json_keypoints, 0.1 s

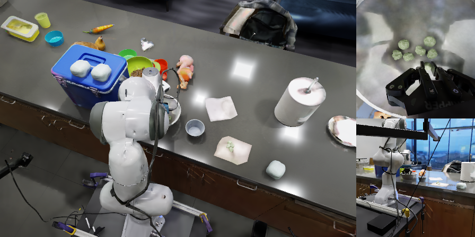R 499 138 16, 0 0 -100, -30 95 0, 23. Camera -138 -203 1141, 49 16 -86, 32 -95 0
{"arm": {"points": [498.5, 137.5, 136.3, 505.5, 117.2, 16.3, 492.5, 158.1, 16.3]}}

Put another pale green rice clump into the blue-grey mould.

{"arm": {"points": [499.6, 137.5, 137.3, 506.7, 116.9, 17.4, 493.6, 158.0, 17.3]}}
